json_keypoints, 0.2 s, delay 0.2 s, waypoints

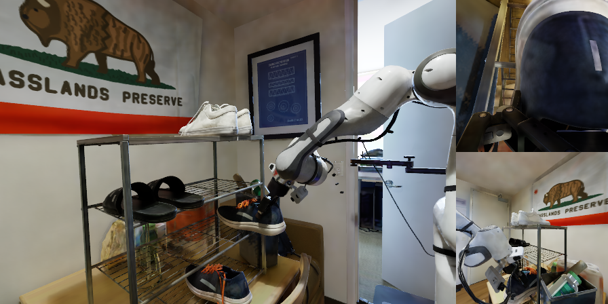R 563 -86 309, 50 4 -86, -8 100 0, 84. Camera 141 700 608, 60 -80 -5, -80 -60 -3
{"arm": {"points": [502.7, -90.8, 412.6, 567.0, -137.4, 308.8, 558.7, -34.2, 308.9]}}

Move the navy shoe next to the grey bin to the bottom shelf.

{"arm": {"points": [503.9, -93.6, 418.2, 566.7, -120.2, 314.3, 560.8, -55.7, 314.4]}}
